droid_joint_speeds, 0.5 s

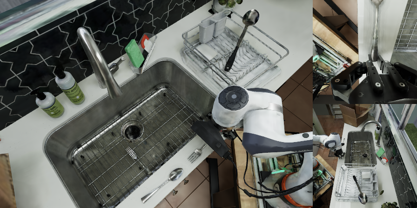R joints 8 -30 -37 -156 -33 121 130, 286 -198 269, -16 -11 -98, 70 -72 -3, 20. Camera 514 107 1043, 4 -47 -88, -100 -7 -1

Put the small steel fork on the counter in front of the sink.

[0.01, -0.02, -0.01, -0.01, -0.03, 0.01, 0.02, 0.62]
